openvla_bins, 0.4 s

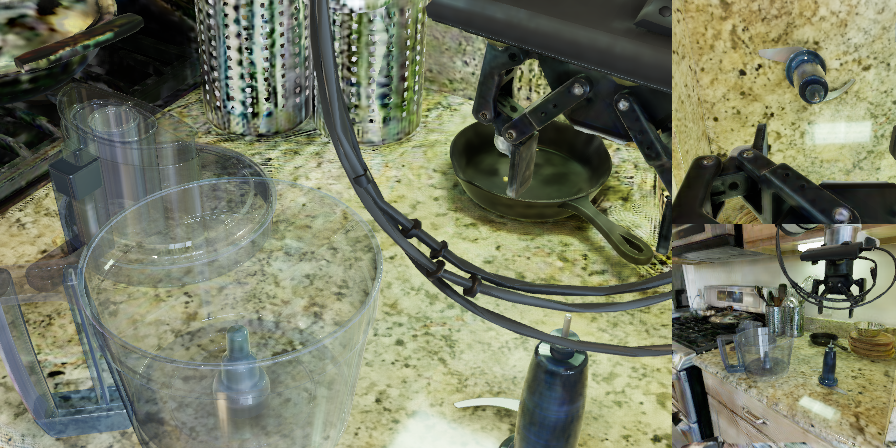R 148 -3 593, 0 80 60, -81 -35 48, 88. Camera 573, 0 -80 -59

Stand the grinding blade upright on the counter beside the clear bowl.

done
